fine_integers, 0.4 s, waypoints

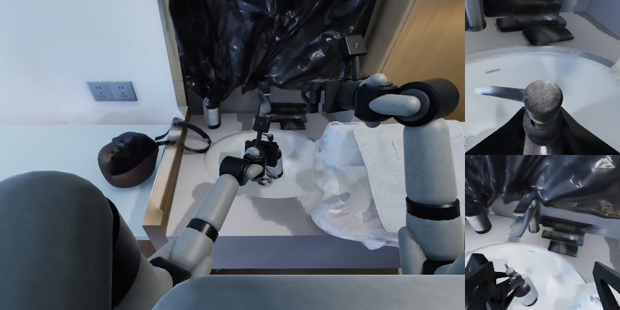R 563 -158 254, 87 25 -42, 27 -96 -1, 90. L 612 -72 26, 75 -53 -39, -48 -85 22, 29. Base. Camera 65 59 538, 70 0 -71, 0 -100 0
56254,-15753,25423,-25045,-3305,-15906,8953,61202,-7204,2560,22618,-4198,13830,2868,0,0,0

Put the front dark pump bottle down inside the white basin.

56231,-15735,25435,-25035,-3304,-15907,8926,61055,-7841,-8,22519,-4261,13822,0,0,5,0
